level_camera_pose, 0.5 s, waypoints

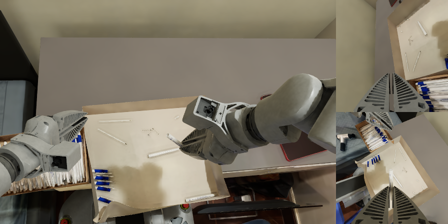R 141 626 166, -28 96 8, 34 2 94, 8. L -116 700 251, 38 65 66, 5 69 -72, 8. Camera 881, 14 92 37, 99 -15 0
R535657292472596508534502594008 L471675313538565566505569428008

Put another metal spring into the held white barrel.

R520644300458589518550506586005 L508704305531563571559546434007
